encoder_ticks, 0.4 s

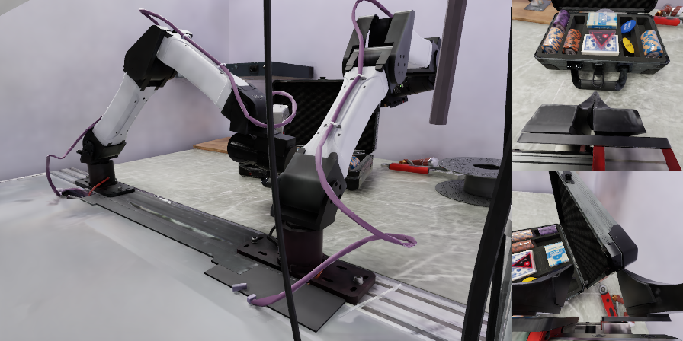R joints 1 140 131 -28 -69 -45, 582 -149 190, 27 94 -22, 96 -24 17, 87. L joints -78 136 102 -66 -72 -100, 239 -78 54, 92 25 -30, 26 -97 0, 0. Camera -373 -551 264, 73 64 -26, 66 -75 -1
2055,3639,3533,1730,1264,1535,87,1164,3592,3203,1302,1224,915,0

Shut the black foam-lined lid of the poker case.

2068,3439,3357,1565,1345,1152,87,1159,3592,3212,1285,1188,913,0
